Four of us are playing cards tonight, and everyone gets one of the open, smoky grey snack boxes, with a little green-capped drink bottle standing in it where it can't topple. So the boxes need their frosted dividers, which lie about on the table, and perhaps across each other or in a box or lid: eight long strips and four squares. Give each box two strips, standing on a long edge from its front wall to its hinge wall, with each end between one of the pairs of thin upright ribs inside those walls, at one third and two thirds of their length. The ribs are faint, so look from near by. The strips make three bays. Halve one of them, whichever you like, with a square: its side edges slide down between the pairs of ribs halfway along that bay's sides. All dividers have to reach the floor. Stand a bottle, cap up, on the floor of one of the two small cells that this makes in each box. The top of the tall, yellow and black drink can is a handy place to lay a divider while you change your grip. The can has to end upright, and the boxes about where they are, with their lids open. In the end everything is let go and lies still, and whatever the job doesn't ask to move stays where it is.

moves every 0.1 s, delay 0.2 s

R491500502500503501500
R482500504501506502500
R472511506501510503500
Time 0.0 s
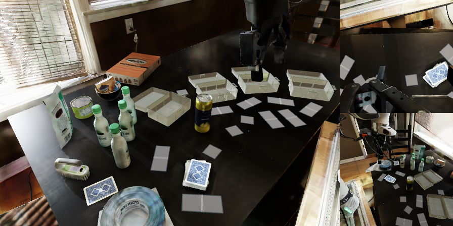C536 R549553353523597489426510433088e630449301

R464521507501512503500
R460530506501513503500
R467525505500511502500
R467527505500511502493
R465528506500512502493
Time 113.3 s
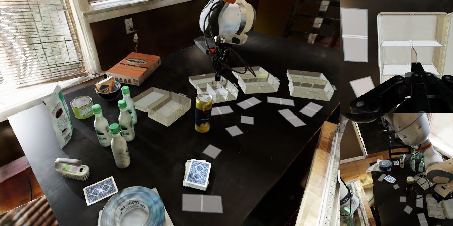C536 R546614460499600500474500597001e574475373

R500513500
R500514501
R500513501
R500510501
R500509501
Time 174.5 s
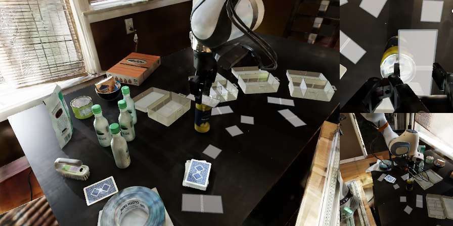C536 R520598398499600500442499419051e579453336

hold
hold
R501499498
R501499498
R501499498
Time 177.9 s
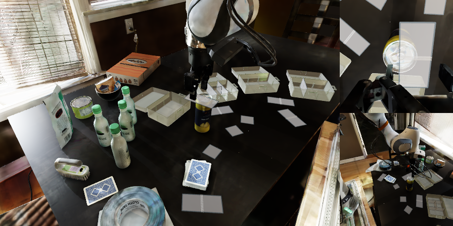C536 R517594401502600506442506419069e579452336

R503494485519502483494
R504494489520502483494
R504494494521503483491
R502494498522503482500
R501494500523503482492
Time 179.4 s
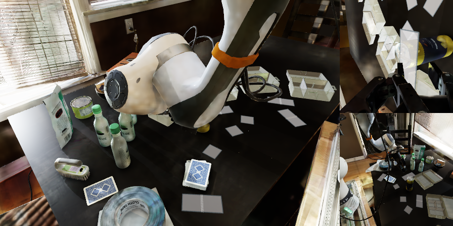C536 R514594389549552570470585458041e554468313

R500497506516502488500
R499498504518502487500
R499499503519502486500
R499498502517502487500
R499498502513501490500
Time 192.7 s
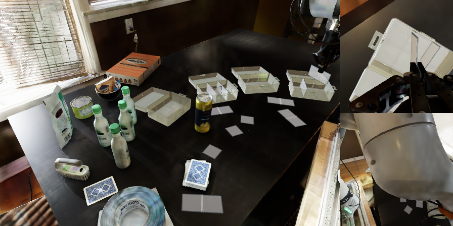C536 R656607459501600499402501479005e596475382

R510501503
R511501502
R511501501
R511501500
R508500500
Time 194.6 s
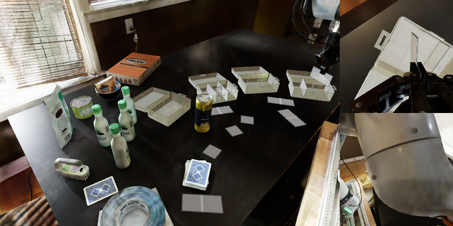C536 R659609460500600499402500479005e598477384

R502507496
R503508497
R503506498
R503504498
R504502499
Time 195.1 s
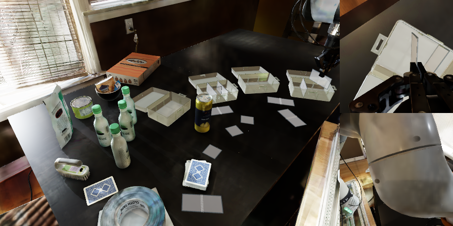C536 R658612459499600498402499479005e597478385

R504501500
R504501500
R504501500
R503501499
R502501498
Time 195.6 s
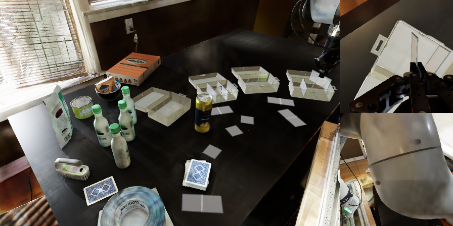C536 R658612459499600498402499479005e598479385

R500500498
R499499498
R498498499
R498498500
R498497500
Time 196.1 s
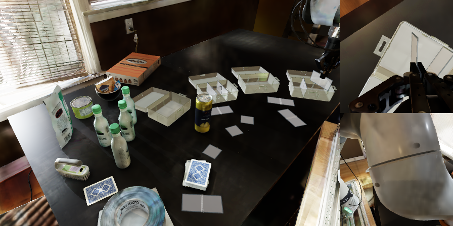C536 R660613458501600499402501479005e598479385

R497498500500508500495
R497498500500516501495
R497499500499522500495
R497500499499526500495
R497501498498527500495
R497501498498527500495
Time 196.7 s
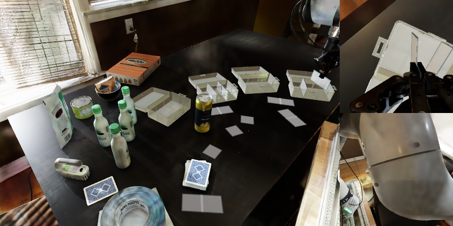C536 R659613459500600501400500492005e598478385

R498502497497527499495
R499503497497527499495
R500503497496520499495
R500503497496513499495
R501502497496507499495
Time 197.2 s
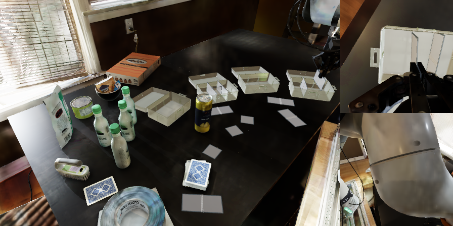C536 R658613459499600502403498523005e597479385

R501502497496505499495
R501501498496503499495
R500501498496503499495
R500501499497502499495
R500502502
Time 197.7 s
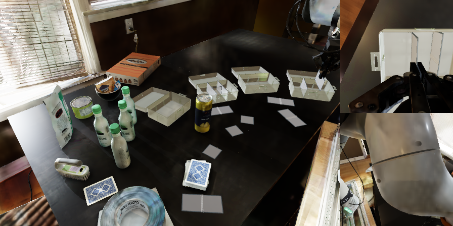C536 R658613458499600501405499530005e595479385

R501502503
R502501503
R502500502
hold
hold
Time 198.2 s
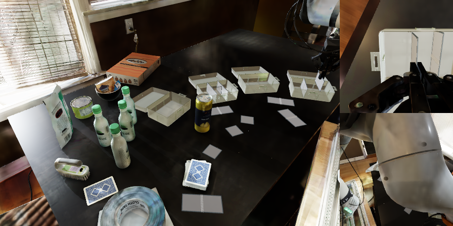C536 R658614458500600499405501531005e593481386

hold
hold
hold
R500499500
R501499500
R501499499
hold
R501499499
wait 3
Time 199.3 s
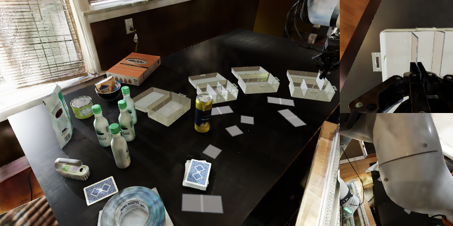C536 R659613458500600499405501532005e593481386

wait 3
R499501500
R499503500
R499504499
R499504499
R499503500
R499503500
R499503500
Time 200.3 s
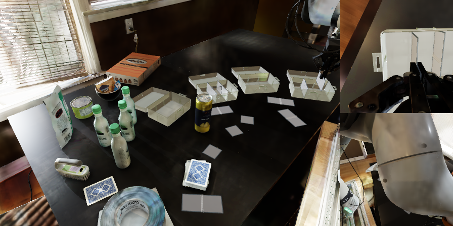C536 R659614458500600499405500531005e594481386

R499502500
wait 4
R501501500
R501502500
R501502500
R501503500
R501503501
R501503501
R502503501
R502504501
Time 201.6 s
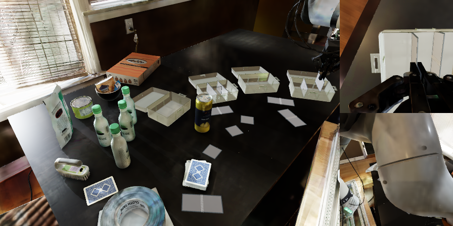C536 R658615458499600499405499531005e594481386

R503504501
R503504501
R503504501
R503505501
R503506501
R503507500
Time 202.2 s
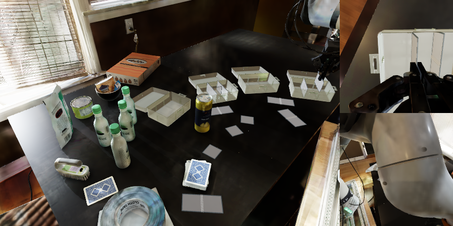C536 R658615458498600499405499531005e595482387

R503508500
R503507500
R503505501
R503504501
R503503501
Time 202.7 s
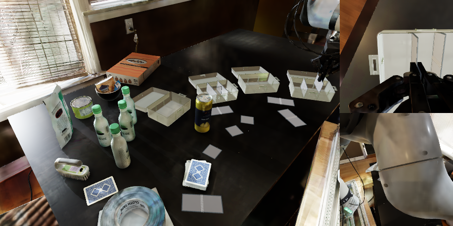C536 R658616458499600499405499531005e595482387

R503503501
R503503501
R503503501
R503502501
R503502501
R503502501
R502502501
R502502500
R502502500
R502502499
R501502499
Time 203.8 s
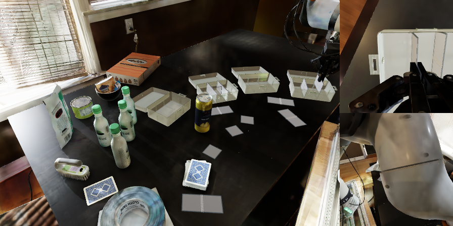C536 R658617459499600499405500531005e594483387

R501502499
R501502499
R501501499
R501501499
R501501499
R500499499
R499497499
R499497499
R499497499
R499497499
R499497499
R499497499
R499497499
R498497499
R498497499
R498497499
R498497499
R498497499
R498498498
R498499498
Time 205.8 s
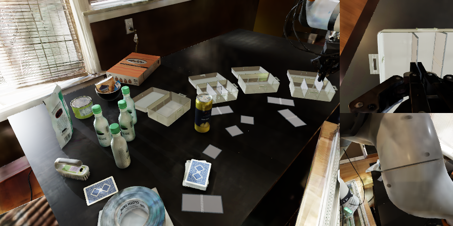C536 R658617459500600499405500531005e594483387

R498499498
R498499498
R498497498
R498495498501500501495
R497494498
R497492498
R496491498502500500495
R496490498
R496492498
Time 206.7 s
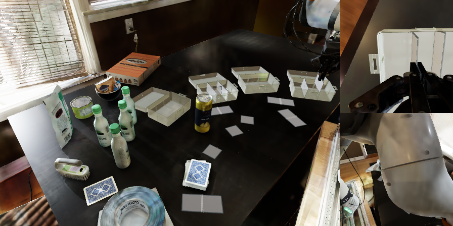C536 R658616459501600500405501531005e593483387

R497494498
R498495498
R499496498
R499497498
R499498499
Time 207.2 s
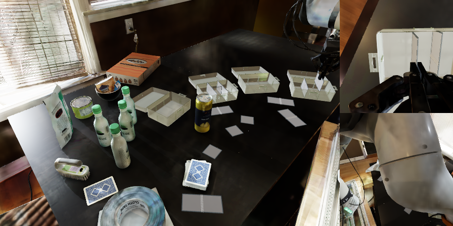C536 R658614459501600500405501532005e593482386

hold
hold
hold
hold
hold
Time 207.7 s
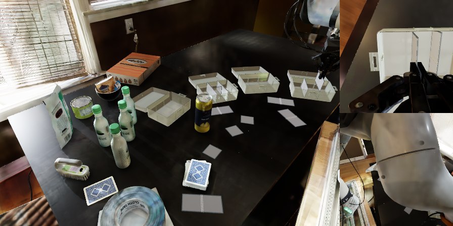C536 R658613458501600501405500532005e593480385

R501501500
R503501499
R504501499
R505501499501500500495
R506501498
R507501498
R505500499
R504500500
R503500500
R503500501
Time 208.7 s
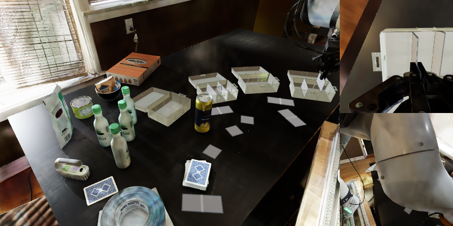C536 R659614457502600502405501532005e593480385

R503500501
R503500501
hold
R499500502
R498500503
R497500503
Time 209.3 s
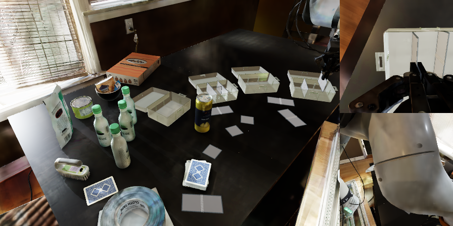C536 R660614457501600502405501532005e594480385

R498500502
hold
hold
hold
hold
